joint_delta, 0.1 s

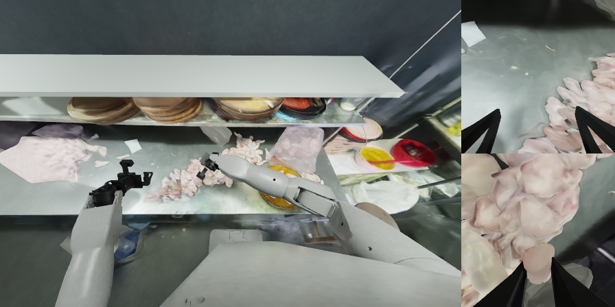R joints -38 -12 74 84 60 -8 59, 526 202 111, 38 33 -86, 39 79 47, 28. L joints -29 26 29 -113 21 48 19, 420 523 182, 71 1 -71, 1 -100 -1, 89. Torso joints -73. Base. Head 0 58. Camera 161 62 822, 52 0 -85, 1 -100 1

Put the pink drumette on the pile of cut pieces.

R501500500498500500496494 B500500500 E500500
